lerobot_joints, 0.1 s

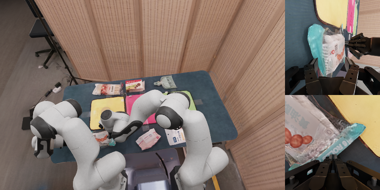R joints 24 39 33 -117 -36 145 -16, 309 245 18, 0 0 -100, 80 -59 0, 1. L joints 30 40 29 -124 -49 87 43, 276 445 40, 14 -91 -39, 6 -39 92, 56. Camera -138 47 1182, 57 -2 -82, -5 -100 -1
{"right_j1.pos": 24.1, "right_j2.pos": 38.7, "right_j3.pos": 32.9, "right_j4.pos": -116.7, "right_j5.pos": -36.4, "right_j6.pos": 145.0, "right_j7.pos": -16.4, "right_grip.pos": 2, "left_j1.pos": 29.8, "left_j2.pos": 40.3, "left_j3.pos": 29.4, "left_j4.pos": -124.2, "left_j5.pos": -48.5, "left_j6.pos": 86.6, "left_j7.pos": 43.2, "left_grip.pos": 66}

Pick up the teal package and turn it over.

{"right_j1.pos": 22.7, "right_j2.pos": 36.2, "right_j3.pos": 34.6, "right_j4.pos": -117.9, "right_j5.pos": -34.9, "right_j6.pos": 143.6, "right_j7.pos": -17.4, "right_grip.pos": 0, "left_j1.pos": 30.3, "left_j2.pos": 40.3, "left_j3.pos": 29.8, "left_j4.pos": -123.9, "left_j5.pos": -48.2, "left_j6.pos": 86.2, "left_j7.pos": 43.2, "left_grip.pos": 65}
